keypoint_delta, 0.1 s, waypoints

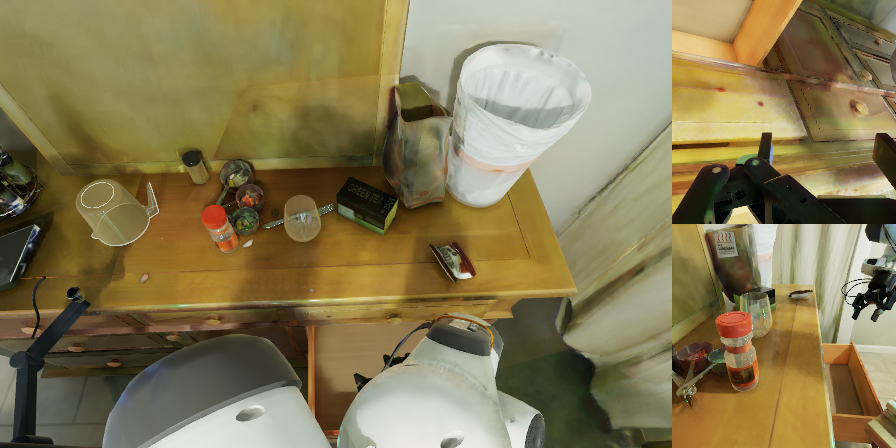R 66 821 154, -55 73 40, -79 -32 -52, 75. Camera 820, -1 85 52, 100 1 0

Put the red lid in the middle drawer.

R437446554500499497512517487
